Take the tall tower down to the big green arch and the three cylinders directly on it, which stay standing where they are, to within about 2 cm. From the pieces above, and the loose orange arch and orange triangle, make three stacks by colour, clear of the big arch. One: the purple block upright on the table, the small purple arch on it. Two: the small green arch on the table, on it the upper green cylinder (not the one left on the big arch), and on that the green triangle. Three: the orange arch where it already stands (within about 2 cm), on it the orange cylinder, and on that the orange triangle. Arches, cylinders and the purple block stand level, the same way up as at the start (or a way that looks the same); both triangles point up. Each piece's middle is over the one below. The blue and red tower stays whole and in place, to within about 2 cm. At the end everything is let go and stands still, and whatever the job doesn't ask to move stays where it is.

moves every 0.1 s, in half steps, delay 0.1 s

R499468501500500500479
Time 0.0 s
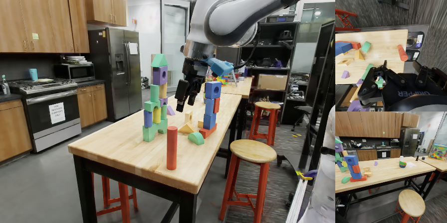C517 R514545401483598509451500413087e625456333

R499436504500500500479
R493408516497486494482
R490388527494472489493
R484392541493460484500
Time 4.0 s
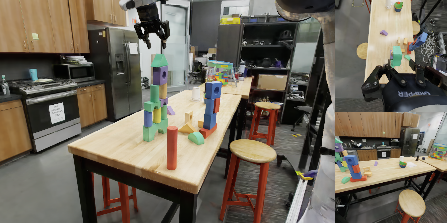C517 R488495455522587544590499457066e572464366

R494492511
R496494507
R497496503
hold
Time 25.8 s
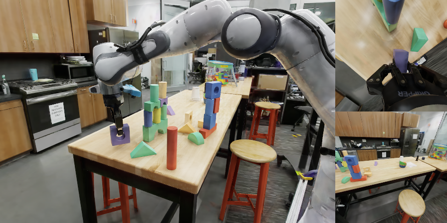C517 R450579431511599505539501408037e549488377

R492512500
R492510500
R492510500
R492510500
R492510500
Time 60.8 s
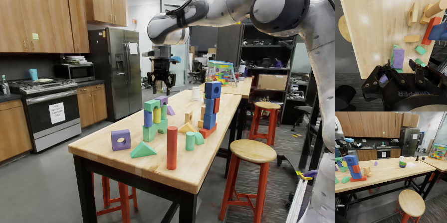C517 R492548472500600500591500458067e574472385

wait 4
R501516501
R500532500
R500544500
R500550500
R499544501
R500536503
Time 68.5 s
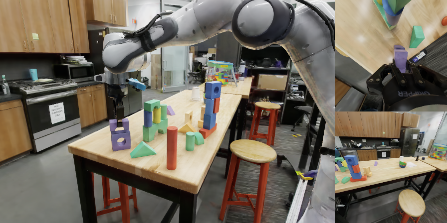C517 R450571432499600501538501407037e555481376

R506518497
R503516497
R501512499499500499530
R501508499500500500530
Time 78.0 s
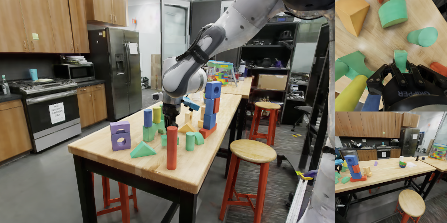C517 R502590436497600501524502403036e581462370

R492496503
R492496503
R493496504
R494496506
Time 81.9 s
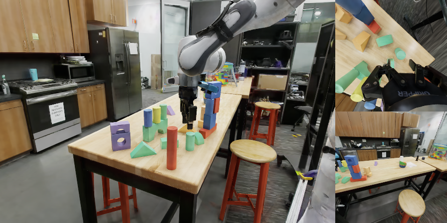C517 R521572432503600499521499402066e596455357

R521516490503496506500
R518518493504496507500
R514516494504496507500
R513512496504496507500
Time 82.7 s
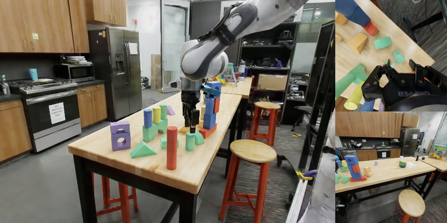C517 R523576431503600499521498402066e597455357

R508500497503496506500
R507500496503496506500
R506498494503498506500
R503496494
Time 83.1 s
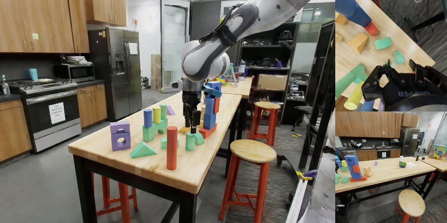C517 R524576431502600500523500403066e597455356

R500496494
R497498497
R496500499
R496502501
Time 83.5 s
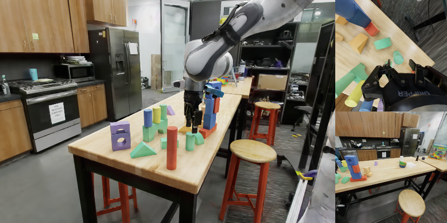C517 R525576430500600501523501403066e599454355

R496502501
R496502501
R497502503
R497502503
R497502503
R497502503
R497522503
R497540503
R499552501
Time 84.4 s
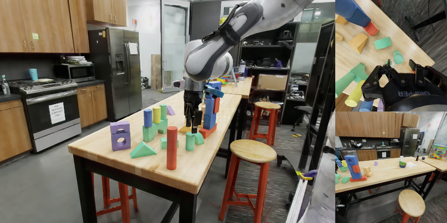C517 R524576430500600501523501403066e598455355

R500560500
R500550500
R500540500
R500524500499498499460
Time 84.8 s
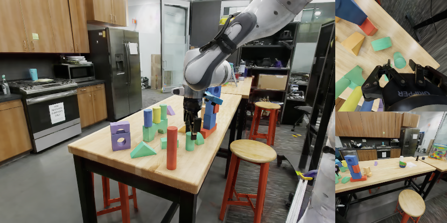C517 R524584431500600501523501403066e595455359

R500512500499498499460
R500506500500500500460
R499502501500500500460
R499502501500500500460
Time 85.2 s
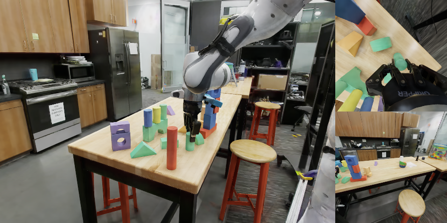C517 R524586430500600500523500403040e594456360

R499502501500500500463
R499502501500500500463
R499502501500500500463
R499490501
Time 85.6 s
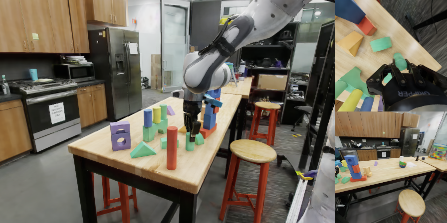C517 R524585431500600500523500403038e594456359

R499478501
R496450501
R493422501
R477402503
R462392504500500500490
R439414510
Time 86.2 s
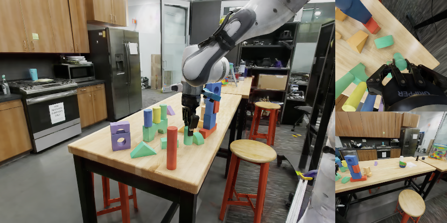C517 R521578432499600501524502403038e596455358

R428440510
R431466510499504499490
R435490511
R443504511496504496490
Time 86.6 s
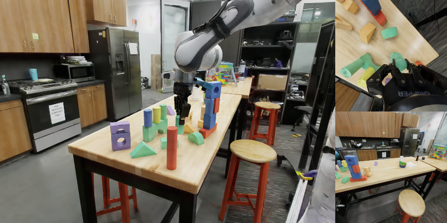C517 R512568435496600503525504403037e595455358

R449508511496504496490
R456506510496504496490
R462502507496504496490
R473498504497504494490
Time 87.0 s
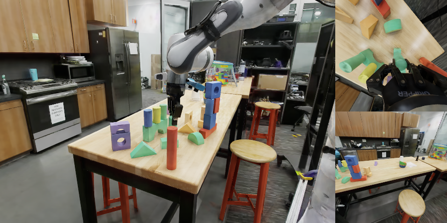C517 R505570437496600503525504403037e590457362

R482500501497506494490
R487504499497506494490
R492508497497504494490
R492512497497504494490
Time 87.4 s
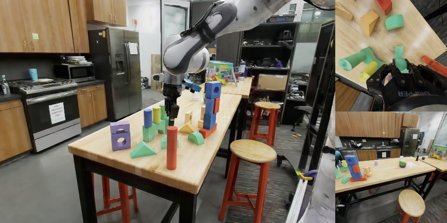C517 R502571437496600503525504403037e588458364

R490510499499504496490
R490506499
R490500499
R492496500
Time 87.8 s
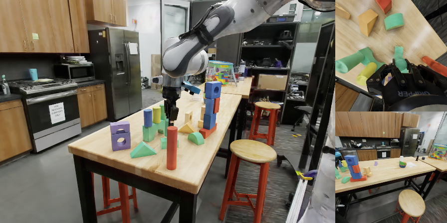C517 R502573437497600502525502403037e587459365

R492494500
R492494500
R494496500
hold
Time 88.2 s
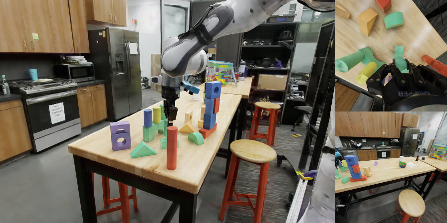C517 R501573437497600502524503403037e586459365

R504500501
R507500501
R508500503
R507498501
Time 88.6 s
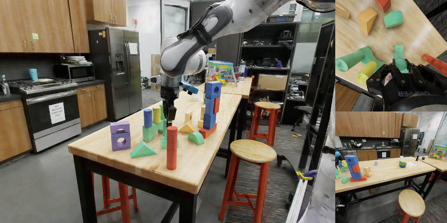C517 R500573437497600502523502403037e586459365

R504498501
hold
hold
hold
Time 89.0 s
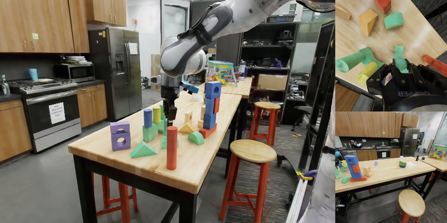C517 R501573437498600502523502403037e586459365

R503508497
R504514496497500497490
R506520494
R506524494
R503520497
R503516497499500499490
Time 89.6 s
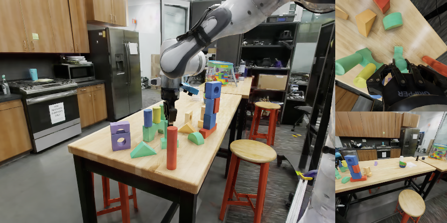C517 R502575437500600501523501403037e585459366

R501512499499500499529
R500508500500500500529
R500504500500500500529
R500502500500500500520
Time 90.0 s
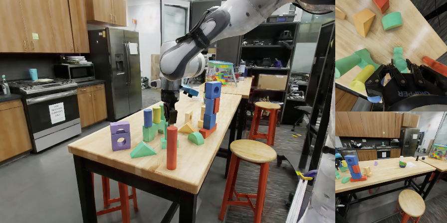C517 R502577436501600500523500403052e584460367

R499502501500500500510
hold
R499480501
R497456500
R484434490
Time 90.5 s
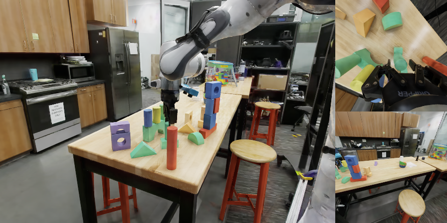C517 R502576437501600500523500403067e584460366

R473420479501498501500
R452434460501496501500
R438456446501494501500
R439478448500494500500
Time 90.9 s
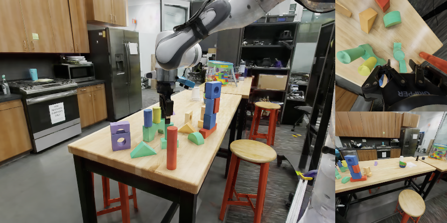C517 R496567434500600500524500403067e585459365

R436502448500492500500
R434518453500492500500
R428530453499490499500
R442526467500494500500
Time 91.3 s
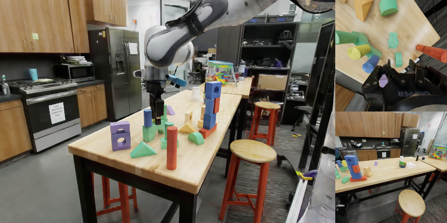C517 R487566426500600500528500404067e582460364

R448536476500494500500
R456540484
R459544487500496503500
R460542489501496504500
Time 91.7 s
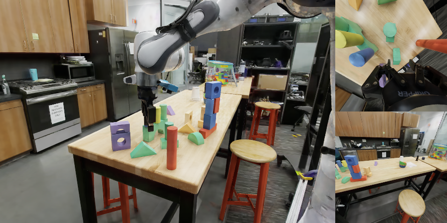C517 R481571421502600500531499405067e577462366

R466532491501496504500
R473528496501496504500
R479524499501498504500
R484522501500498506500
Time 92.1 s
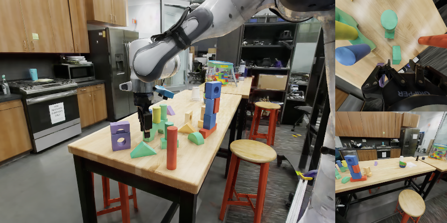C517 R478576419503600499533499406067e574464367

R484522501501498507500
R486520500501498507500
R489522500501498504500
R490520499
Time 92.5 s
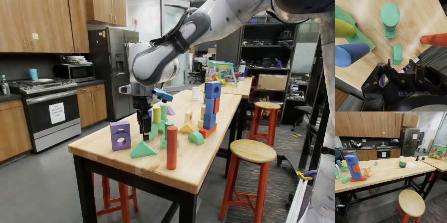C517 R477579419502600499533499406067e572465368

R490516499
R490510499501498507500
R489504500501498507500
R490502499501498507500
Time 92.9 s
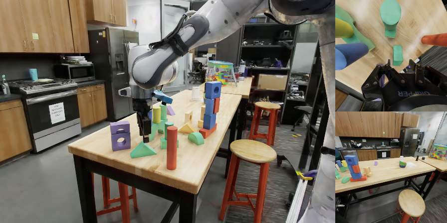C517 R477581419503600499533499406067e572466369

R492502497
R492502497
R497504497
R501504499
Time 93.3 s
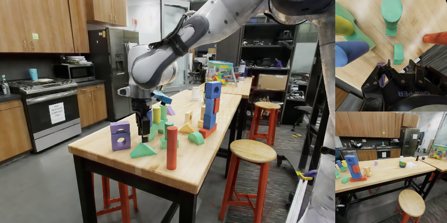C517 R475581419501600500534500406067e572466369

R504504499
R506500500
R504498499
R503496497
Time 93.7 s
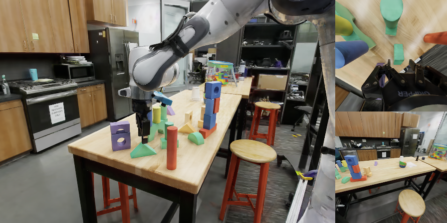C517 R475582419500600500534500406067e572466369

R503496497
R501496499
R501496499
R501496499
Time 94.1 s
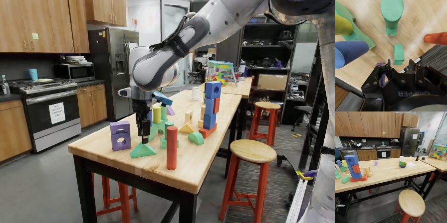C517 R475582419500600500534500406067e572466369

R503510497
R503526497
R503542497
R499552499
R496554501499502499500
R493554504
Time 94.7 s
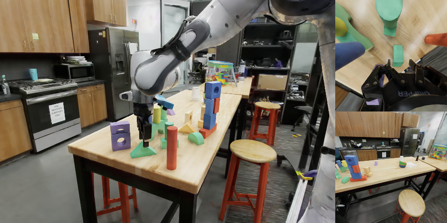C517 R477586418500600500535500406067e571466369

R492544506
R492536506
R493526507501502499460
R493520507501502499460
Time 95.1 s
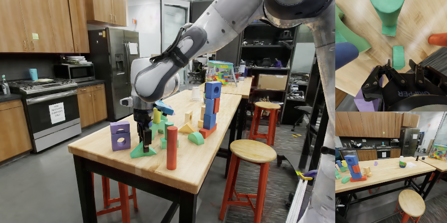C517 R476591418500600499535500406065e569468371

R493514507501502499460
R493512507501502499460
R493512507501502499460
R493512507501502499464
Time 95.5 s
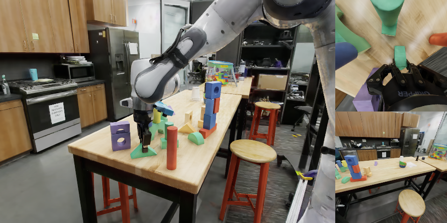C517 R476592418500600499534500406037e569468371

R493512507501502499464
R493512507501502499464
R493500507
R493486507
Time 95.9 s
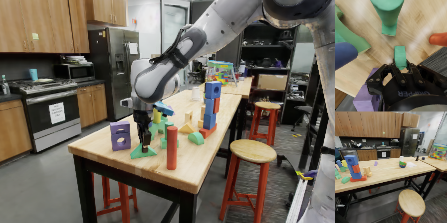C517 R476592418500600500534500406037e569468371

R497456506
R499426504
R507388504
R520356503
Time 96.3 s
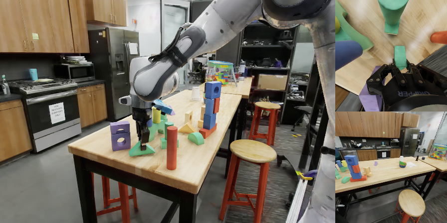C517 R474588420499600500534501406037e570467371

R540340511501500499490
R557340517
R578364527
R589388533
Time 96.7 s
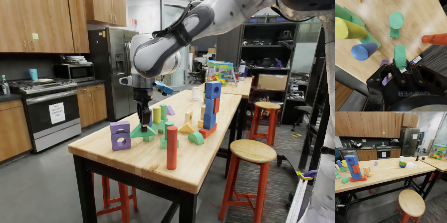C517 R478567425499600503532504405037e577463367

R596420534
R596444531494496500490
R590462523494496500490
R571472506494496500490
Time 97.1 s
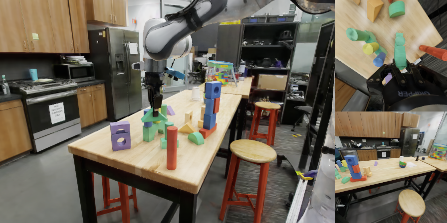C517 R488559434499600504532504405037e583460365

R562482497494496500490
R554490492493494501490
R552494490493494501490
R548494492494496503490
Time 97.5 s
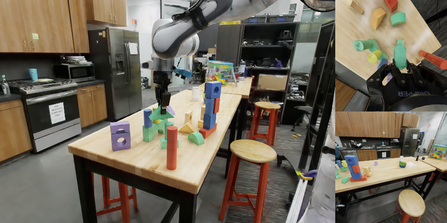C517 R495558438499600504532504405037e586459364

R540490492496496504490
R528492486496496504490
R520496483499496504490
R517500480499496504490
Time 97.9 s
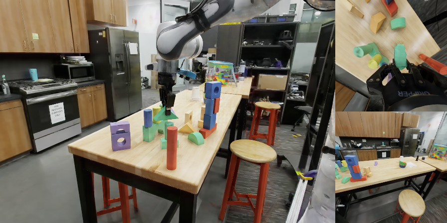C517 R499560439500600503532503405037e587458364

R516502482499496504490
R516504482499496504490
R514498483497496503490
R513492484497496503490
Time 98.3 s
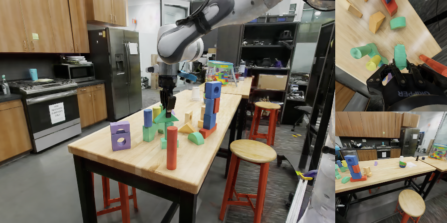C517 R499563439500600503532503405037e587458364

R511488486499496504490
R510486487499496504490
R510486487499496504490
R511486486
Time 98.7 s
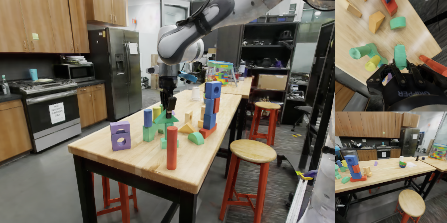C517 R499563439500600503533503406037e587458364

R509488489
R507492490
R503496494
hold
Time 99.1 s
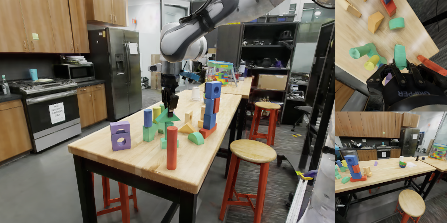C517 R501561437498600502534503406037e589457362

R497504500
R496504501
R496504501
R496502501
R496502501
R497502503
R497502503
R497502503
R500508503499500499490
R504514504497500497490
R506516503
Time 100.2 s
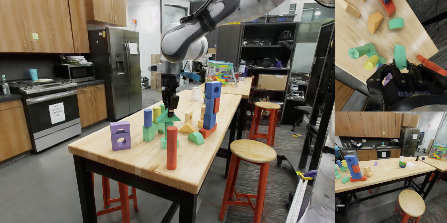C517 R501561437498600502534503406037e589457362

R506518503496500496490
R503514500
R500512500
R500506500497500497530
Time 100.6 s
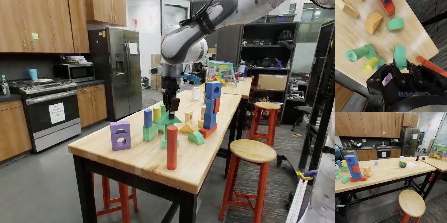C517 R502564437499600501533501406037e589458363

R499504501499500499530
R499504501499500499530
R499504501499500499520
R499502501499500499511
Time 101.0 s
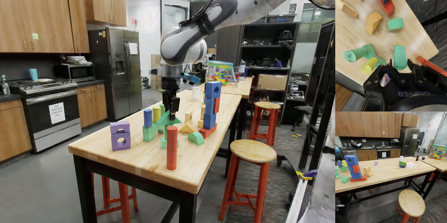C517 R502564437500600501533501406060e588458363

hold
R499480501
R499458501
R503432508499502499500
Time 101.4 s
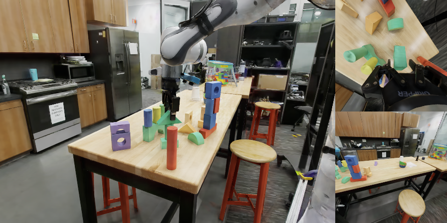C517 R502564437500600501533501406066e588458363

R511414514497506494500
R527422533497512492500
R538438552499520487500
R548472568499528484500
